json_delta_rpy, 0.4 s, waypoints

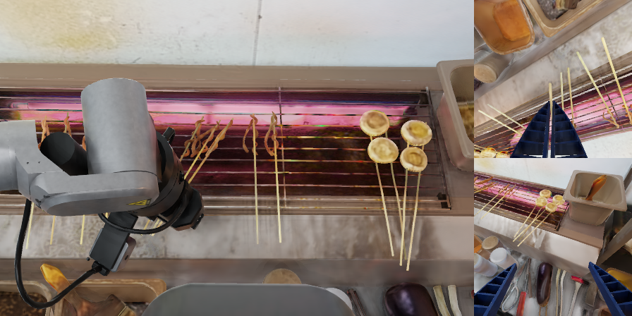R 243 -411 290, 74 33 -59, 40 -92 -1, 102. L 369 58 221, 18 -11 -98, 51 86 0, 3. Camera 16 -4 1043, 47 -4 -88, -1 -100 4

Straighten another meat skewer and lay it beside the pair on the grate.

{"left": {"position": {"x": 2.5, "y": -36.5, "z": -0.6}, "rotation": {"roll": 0.0, "pitch": 0.5, "yaw": 12.0}, "grip": 0.00}}
